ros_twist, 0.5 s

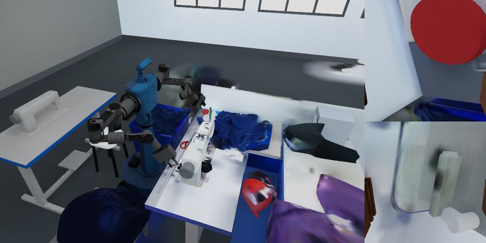R 417 -395 90, 56 12 -82, 80 19 58, 44. L 398 392 106, 23 63 -74, -25 -70 -67, 46. Camera 870 -1473 1241, -28 78 -56, 94 34 0

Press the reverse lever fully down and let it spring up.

finished: true
